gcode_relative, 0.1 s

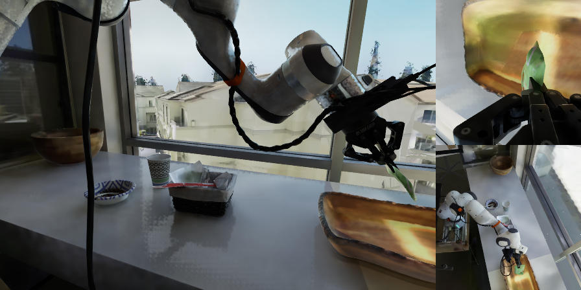R 574 -574 195, 11 -62 -78, -16 76 -63, 1. Camera -7 -470 343, 84 49 -23, 51 -86 1

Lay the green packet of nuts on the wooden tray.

G91 G1 X2.4 Y-10.3 Z-8.8 A-1.7 B-0.2 C-0.1 S0.2
